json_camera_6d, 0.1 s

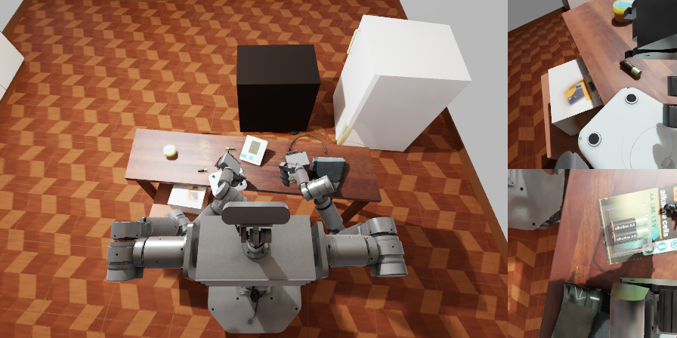R 191 24 1308, 0 67 74, -46 66 -60, 121, tips -60 -29 152, -100 -166 147, -77 -188 143, -6 -90 64. L -154 41 1278, -53 68 50, -24 -69 68, 91, tips -59 64 141, -79 165 130, -58 193 128, -11 105 32. Camera 1247, 0 -46 -89
{"right": {"position": [0.191, 0.024, 1.308], "rotation": [0.888, 0.338, -0.313, -0.461, 0.657, -0.597], "gripper": 0.121, "thumb": [-0.060, -0.029, 0.152], "index": [-0.100, -0.166, 0.147], "middle": [-0.077, -0.188, 0.143], "ring": [-0.006, -0.090, 0.064]}, "left": {"position": [-0.154, 0.041, 1.278], "rotation": [-0.816, -0.240, -0.527, -0.239, -0.689, 0.684], "gripper": 0.091, "thumb": [-0.059, 0.064, 0.141], "index": [-0.079, 0.165, 0.130], "middle": [-0.058, 0.193, 0.128], "ring": [-0.011, 0.105, 0.032]}}

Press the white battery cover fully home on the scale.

{"right": {"position": [0.191, 0.023, 1.309], "rotation": [0.889, 0.337, -0.309, -0.457, 0.661, -0.595], "gripper": 0.124, "thumb": [-0.060, -0.030, 0.152], "index": [-0.100, -0.166, 0.147], "middle": [-0.077, -0.187, 0.143], "ring": [-0.005, -0.090, 0.065]}, "left": {"position": [-0.154, 0.041, 1.278], "rotation": [-0.816, -0.239, -0.527, -0.240, -0.689, 0.684], "gripper": 0.093, "thumb": [-0.059, 0.065, 0.140], "index": [-0.078, 0.164, 0.130], "middle": [-0.058, 0.193, 0.128], "ring": [-0.011, 0.105, 0.032]}}
